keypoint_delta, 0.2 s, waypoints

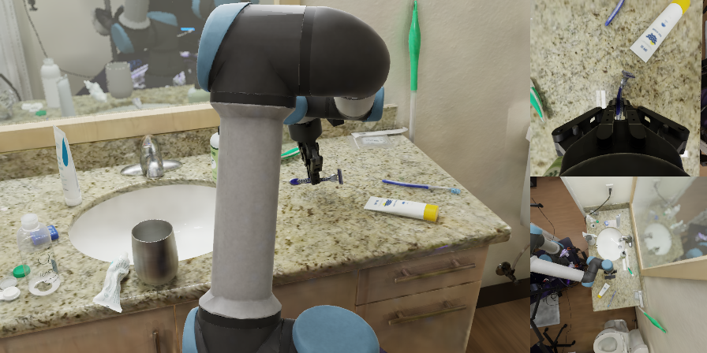R 111 667 1199, 19 98 3, 25 -2 -97, 12. Camera 733, 0 49 87, 100 0 0

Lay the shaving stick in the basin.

R423475465477503490490502523
